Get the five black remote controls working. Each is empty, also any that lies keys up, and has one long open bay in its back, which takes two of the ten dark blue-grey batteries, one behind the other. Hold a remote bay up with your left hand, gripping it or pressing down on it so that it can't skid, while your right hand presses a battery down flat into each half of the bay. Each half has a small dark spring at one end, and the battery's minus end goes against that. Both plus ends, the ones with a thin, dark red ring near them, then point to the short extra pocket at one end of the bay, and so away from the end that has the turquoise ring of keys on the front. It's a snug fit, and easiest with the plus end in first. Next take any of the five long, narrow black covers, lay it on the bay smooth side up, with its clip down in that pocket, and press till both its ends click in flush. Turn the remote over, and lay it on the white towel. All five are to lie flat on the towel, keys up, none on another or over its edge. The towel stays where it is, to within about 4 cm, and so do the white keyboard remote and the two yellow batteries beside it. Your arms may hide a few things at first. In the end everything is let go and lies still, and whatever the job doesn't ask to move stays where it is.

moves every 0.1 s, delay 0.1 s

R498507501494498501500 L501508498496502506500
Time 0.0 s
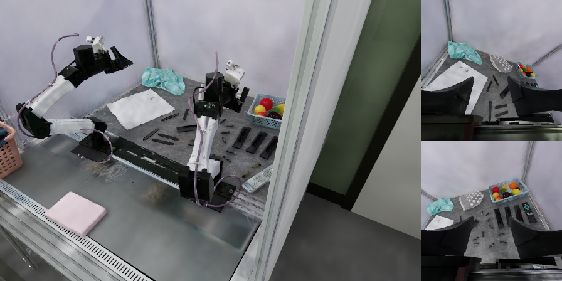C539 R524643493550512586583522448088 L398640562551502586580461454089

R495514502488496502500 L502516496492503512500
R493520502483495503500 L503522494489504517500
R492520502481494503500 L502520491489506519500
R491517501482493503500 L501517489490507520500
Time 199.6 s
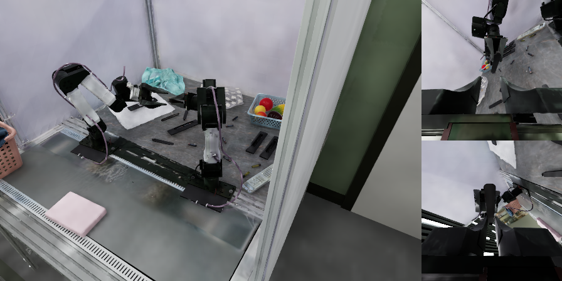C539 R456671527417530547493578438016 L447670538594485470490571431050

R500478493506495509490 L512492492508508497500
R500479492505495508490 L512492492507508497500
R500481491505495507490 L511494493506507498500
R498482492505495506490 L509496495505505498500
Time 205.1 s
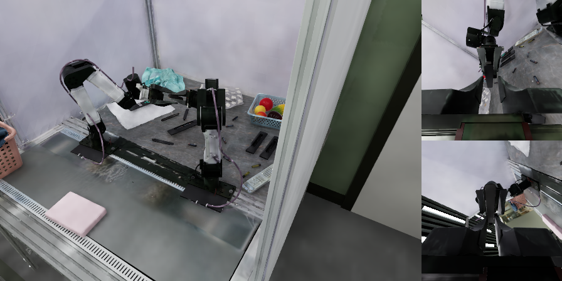C539 R458664525413518546486580442016 L461665530590485460486578439028

L499500498500501500484
L499500498500501500484
L499500498500501500484
R500499500500500500518 L499500498
R500499500500500500518
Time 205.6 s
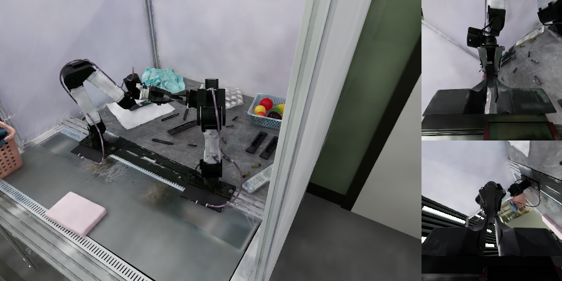C539 R458664525413518546486580442016 L461665531590485460487579440016

R500499500500500500517
hold
hold
hold
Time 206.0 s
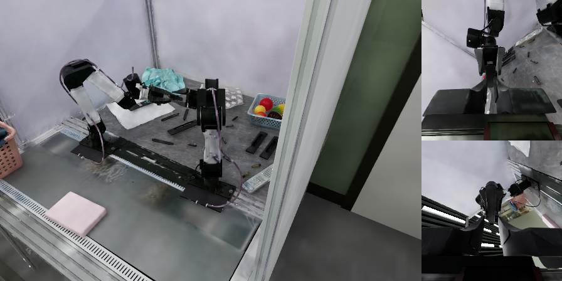C539 R458664525413518546486580442032 L461665530590485459486579440016

hold
R509499495 L487505507
R519497491 L475510514499500501490
R519497490 L474510513
R520495485 L481510512496495506490
R519494480501496498500 L490508505493492510490
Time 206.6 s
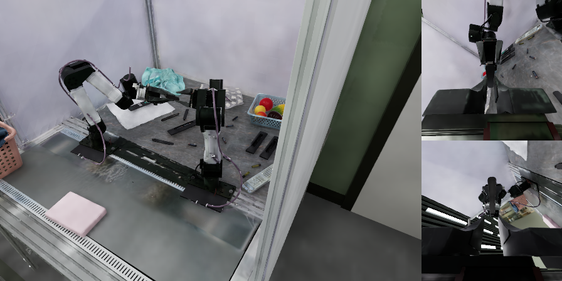C539 R463664526415519548484579441032 L456667534591486461486578439017

R521497478501496496500 L495514506489488515490
R524500479500496495500 L500523511486485519490
R517508479498495491500 L505536516483482523490
R511514479495494488500 L508539520483481525490
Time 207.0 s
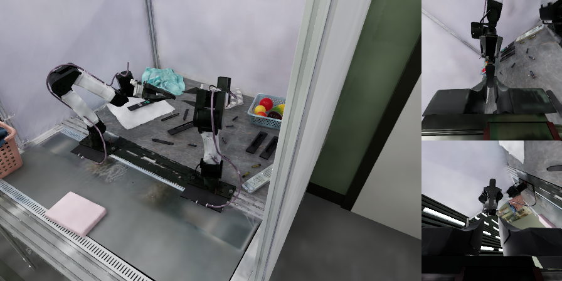C539 R470663524416521549487581443032 L453664534594488467486575435017

R508520481494494486500 L508532521485480524490
R508526483492495485500 L507524521487480522490
R510531484490496484500 L505522520487480521490
R510530485491497483500 L504523519486480521490
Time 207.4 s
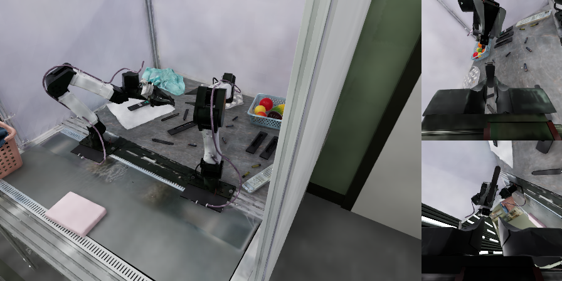C539 R474664521417531546499582443032 L455674537598506482482560422016

R510528486492497482500 L503523519486480521490
R511527486492497482500 L503522519486480520490
R512526488492497481500 L503524518486480521490
R513526488492498482500 L503527518485480521490
